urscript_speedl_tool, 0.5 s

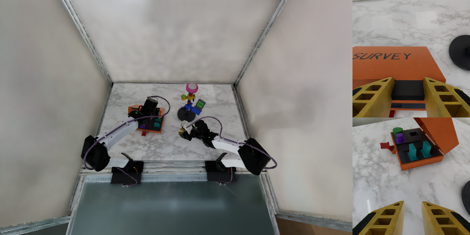R 49 865 390, -79 50 36, 42 0 91, 22. L -132 781 505, 9 70 71, 99 0 -13, 36. Camera 969, 2 87 50, 100 -2 0

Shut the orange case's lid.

speedl(in_tool([0.000, 0.000, 0.000, 0.00, 0.00, 0.00]), a=5) # right
rq_move(196) # right
speedl(in_tool([-0.214, -0.004, -0.020, -0.06, 0.18, 0.04]), a=5) # left
rq_move(164) # left
